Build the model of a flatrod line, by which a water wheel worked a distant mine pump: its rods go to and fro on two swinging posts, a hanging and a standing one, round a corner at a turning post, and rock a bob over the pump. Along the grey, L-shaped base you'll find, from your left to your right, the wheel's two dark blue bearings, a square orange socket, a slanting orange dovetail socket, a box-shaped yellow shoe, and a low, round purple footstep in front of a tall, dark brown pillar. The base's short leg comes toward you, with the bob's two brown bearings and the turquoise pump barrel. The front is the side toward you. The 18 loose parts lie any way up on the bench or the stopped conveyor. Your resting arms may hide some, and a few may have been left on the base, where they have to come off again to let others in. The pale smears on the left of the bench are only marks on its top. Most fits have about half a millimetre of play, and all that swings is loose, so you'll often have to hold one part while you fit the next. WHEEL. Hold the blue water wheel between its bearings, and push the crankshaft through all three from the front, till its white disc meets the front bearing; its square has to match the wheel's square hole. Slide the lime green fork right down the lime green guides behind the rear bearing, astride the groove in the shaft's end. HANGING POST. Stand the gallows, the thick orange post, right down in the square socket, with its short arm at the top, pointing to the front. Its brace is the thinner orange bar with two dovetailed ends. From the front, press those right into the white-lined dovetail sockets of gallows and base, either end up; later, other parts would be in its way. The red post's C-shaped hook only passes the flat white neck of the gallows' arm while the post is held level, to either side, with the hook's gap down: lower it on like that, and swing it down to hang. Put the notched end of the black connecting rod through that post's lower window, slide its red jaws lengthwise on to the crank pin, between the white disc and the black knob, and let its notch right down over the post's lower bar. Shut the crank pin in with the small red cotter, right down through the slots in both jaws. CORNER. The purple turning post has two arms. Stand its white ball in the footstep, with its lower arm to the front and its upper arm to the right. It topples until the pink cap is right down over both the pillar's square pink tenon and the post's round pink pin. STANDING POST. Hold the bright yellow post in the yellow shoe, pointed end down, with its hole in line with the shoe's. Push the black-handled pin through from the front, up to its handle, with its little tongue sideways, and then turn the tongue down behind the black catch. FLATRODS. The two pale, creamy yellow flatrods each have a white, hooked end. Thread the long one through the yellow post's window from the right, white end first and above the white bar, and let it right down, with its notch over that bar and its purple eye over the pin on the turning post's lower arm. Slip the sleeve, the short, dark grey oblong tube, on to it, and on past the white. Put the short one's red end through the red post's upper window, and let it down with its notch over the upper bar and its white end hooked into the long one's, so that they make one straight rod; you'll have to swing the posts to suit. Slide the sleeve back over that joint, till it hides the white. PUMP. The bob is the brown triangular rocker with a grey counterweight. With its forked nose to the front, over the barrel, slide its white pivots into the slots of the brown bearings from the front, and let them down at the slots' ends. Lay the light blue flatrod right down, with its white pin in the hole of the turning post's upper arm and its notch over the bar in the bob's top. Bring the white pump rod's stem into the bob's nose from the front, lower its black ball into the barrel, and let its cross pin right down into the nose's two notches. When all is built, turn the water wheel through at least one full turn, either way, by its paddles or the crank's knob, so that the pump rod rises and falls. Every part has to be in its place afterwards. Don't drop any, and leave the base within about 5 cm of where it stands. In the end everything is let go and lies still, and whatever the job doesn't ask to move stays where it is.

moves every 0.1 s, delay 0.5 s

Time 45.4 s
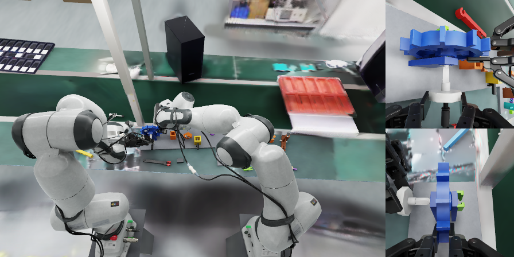C558 R452771415451587500497499600017e545653335 L442773396567568531571429501046e409624324

L500501495
L500501495
L500501495
L500501496
L500500497
L500500498
L500500498
L500500498
L500500498
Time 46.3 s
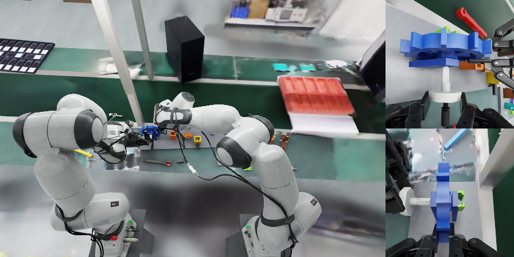C558 R452771414451587500497499600017e545653335 L442774397567568530571429501046e408625325

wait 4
L500499502
L500499504501499499490
L500499507
L500499510
L500499513502498499490
L500499516
L500499518502498499490
L500499521503497499490
L499499521503497499490
L500499520502497499490
L500499520502497499490
L500499519502497499490
L500499519502497499490
L500500519502497499490
L500500517502497499490
L500501511
L500501505
hold
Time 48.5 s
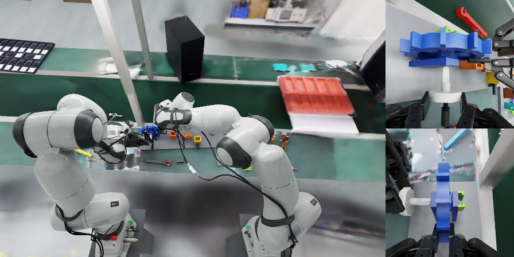C558 R452771414451587500497499600017e545653335 L442774397567568530571429501046e408625325

hold
hold
hold
hold
L499500498
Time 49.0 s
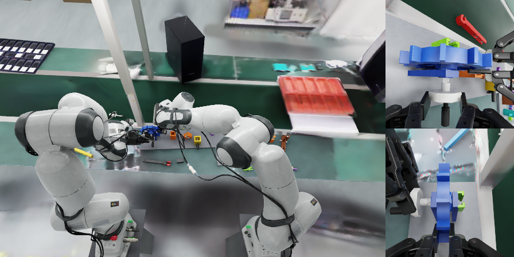C558 R452771414451587500497498600017e545653335 L442774401567566533570428503046e408626327

hold
hold
hold
hold
R500501500500500500522
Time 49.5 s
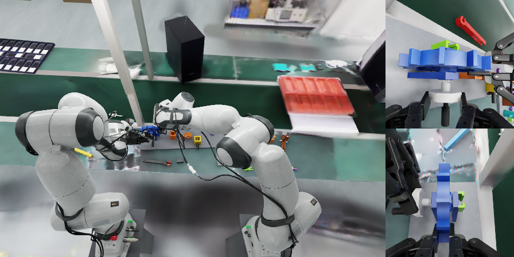C558 R452771414451587500497498600017e545653335 L442774402567566533570428502046e408626327

R500501500500500500522
R500501500500500500522
R500501500500500500513
hold
hold
hold
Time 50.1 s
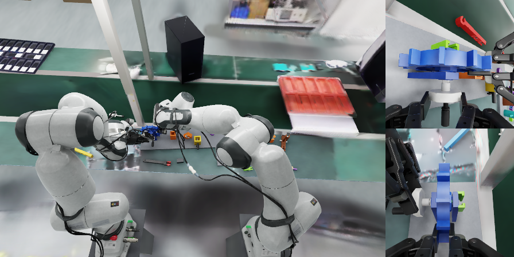C558 R452771414451587500497498600021e545653335 L442774402567566533570428502046e408626327

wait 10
L499499500
L499499501
R502497501 L499499502
R504494501 L499499503
R508487501 L499499504
R511480501 L499498505
R515474500 L499498506
R519470498 L499498507
R517477497 L499498508
R514484496 L499498509
R510492496 L499498510
R507497496 L499498511
